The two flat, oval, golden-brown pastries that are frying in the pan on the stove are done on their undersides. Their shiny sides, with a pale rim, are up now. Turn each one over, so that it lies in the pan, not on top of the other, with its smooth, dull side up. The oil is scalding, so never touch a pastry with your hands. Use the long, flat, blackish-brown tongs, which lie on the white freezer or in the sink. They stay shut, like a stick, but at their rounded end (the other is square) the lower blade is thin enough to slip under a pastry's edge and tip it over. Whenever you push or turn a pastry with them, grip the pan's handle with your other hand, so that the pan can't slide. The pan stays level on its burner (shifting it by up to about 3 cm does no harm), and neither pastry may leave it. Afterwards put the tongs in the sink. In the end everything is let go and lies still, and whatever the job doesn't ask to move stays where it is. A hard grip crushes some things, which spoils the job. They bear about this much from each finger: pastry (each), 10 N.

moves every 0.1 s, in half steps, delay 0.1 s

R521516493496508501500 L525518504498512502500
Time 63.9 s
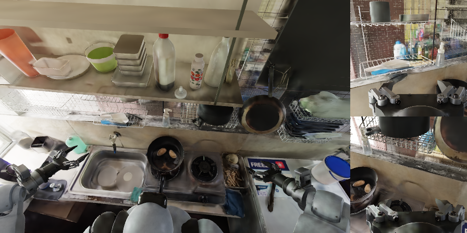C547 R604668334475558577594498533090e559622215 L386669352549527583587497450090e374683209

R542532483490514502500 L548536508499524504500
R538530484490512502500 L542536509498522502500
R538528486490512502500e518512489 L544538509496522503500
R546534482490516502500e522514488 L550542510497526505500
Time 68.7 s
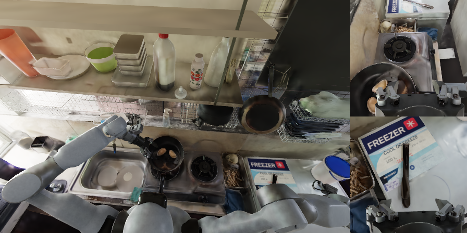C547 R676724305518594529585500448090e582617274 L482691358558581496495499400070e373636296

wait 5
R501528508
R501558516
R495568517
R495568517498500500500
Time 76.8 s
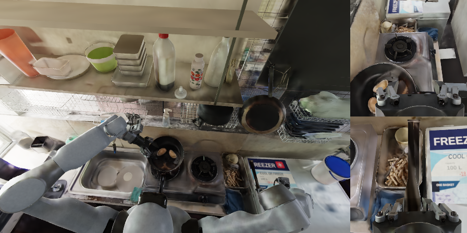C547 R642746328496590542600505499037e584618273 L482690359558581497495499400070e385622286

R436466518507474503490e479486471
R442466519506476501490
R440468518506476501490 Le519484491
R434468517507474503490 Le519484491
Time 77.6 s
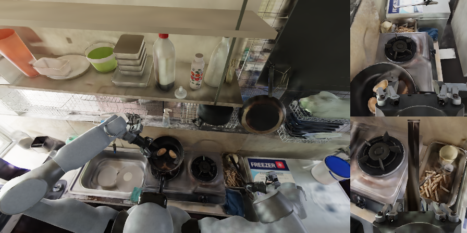C547 R617736333477587544594508533037e575613266 L482690359558581497496499400070e387621285

R432476519504476501490
R430476519507474503490
R430478517507474503490e491496479 Le512492496
R432480517507476503490 Le512490496
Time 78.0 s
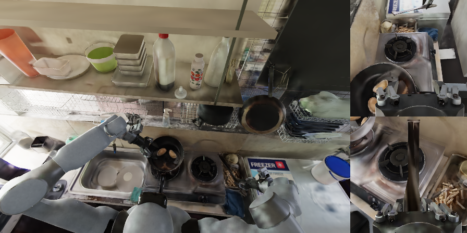C547 R603732336468585541587509549037e572612264 L482690359559581496495499400070e387620284

R428480520507476503490
R428482518504476501490
R426484518504476501490
R426486518507476503490
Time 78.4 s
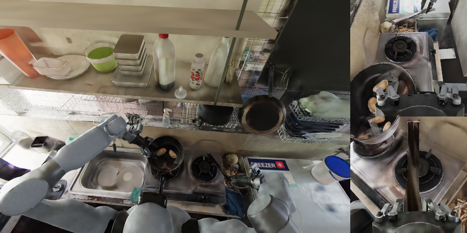C547 R589730339460583538578509562037e570611262 L482690359558581497496499400070e388619284

R426486518507476503490
R454490514504486501490
R454492514502486502490
R440492516504482501490e505502493
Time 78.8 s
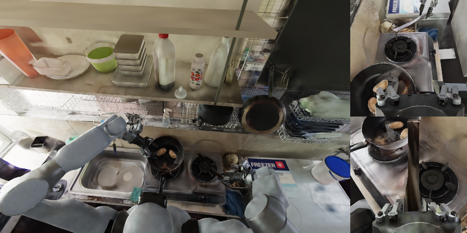C547 R577728341454581535569508572037e568610261 L482690359558581497496499400070e388619284

R426490518504476501490e507502493
R448492515504484501490
R450492514504484501490
R438494516504482501490
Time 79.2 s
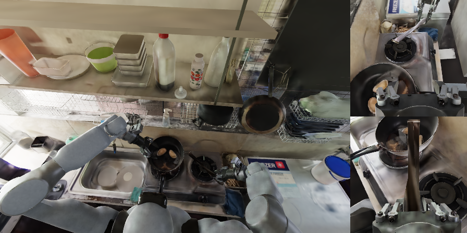C547 R565727344449580530559507580037e569611261 L482690359558581497496499400070e388619284

R426492520505478503490
R450494514504484501490
R450494514504484501490
R438494516504482501490
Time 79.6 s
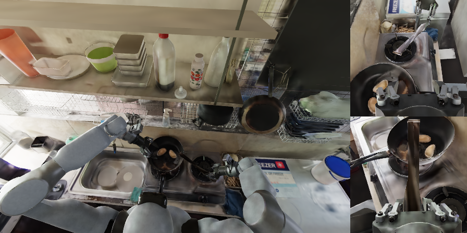C547 R553726347444579526549506587037e569611263 L482690359558581497496499400070e388619284

R426494518505478503490e509504517
R449494512502484502490e512504510
R450494514504486501490 L504510499
R438492518504482501490 L510522498
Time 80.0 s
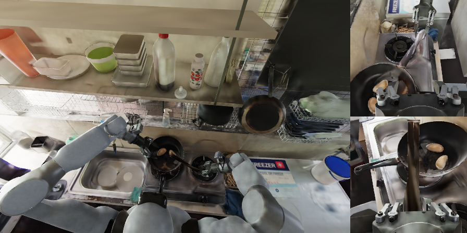C547 R541726349440578520538505592037e570611267 L482690359559581497496499400070e388619284

R426492518505478503490 L512532498
R452494514504484501490 L510524496
R452494516504486501490 L510522496
R438492520504482501490 L512524498
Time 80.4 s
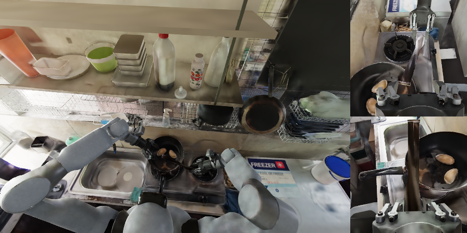C547 R530725351437576515527504596037e570611272 L484695359559581497496499400070e389619285

R430492519505478503490e504506536 L514530496
R450492516504484501490e510508525 L510522496
R458494515504488501490 L508518497
R460492515504488501490 L508516499
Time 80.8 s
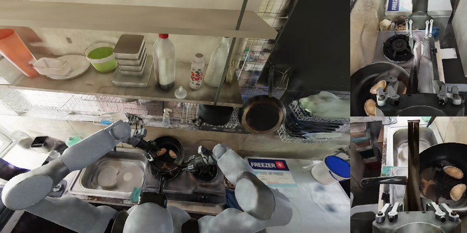C547 R518724354435575509516502599037e570612277 L485699359559581497496499400070e389619287

R463494512504490501490 L508518497
R469494511502492502490 L508514497
R475496510502492502490e509506517 L506512499
R479496509502492502490e512508512 L504508499
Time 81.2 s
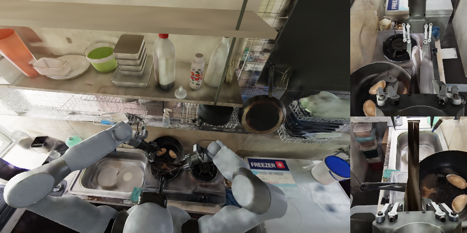C547 R512724355434575506509501600037e569613281 L487702358559581497496499400070e390620288

R483494509 L504508499
R485494508502496502490 L504508499
R487494508 L504508497
R487496506502496500490 L504506497
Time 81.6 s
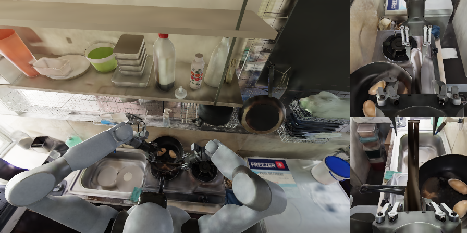C547 R509724356433574504506500600037e570614283 L487703359559581497496499400070e390620289

R485496507 L504506497
R489496506e511506504 L504504499
R495496507e514506502 L502504500
R497494507
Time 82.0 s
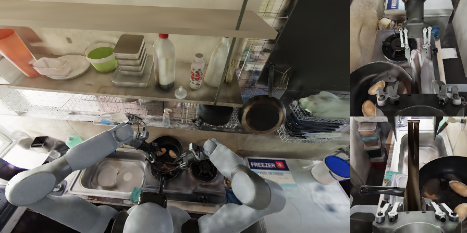C547 R507724356433575503505500600037e570614284 L487704358558581497496499400070e390620289

R497494505
R497496505
R499496504
R499496504
hold
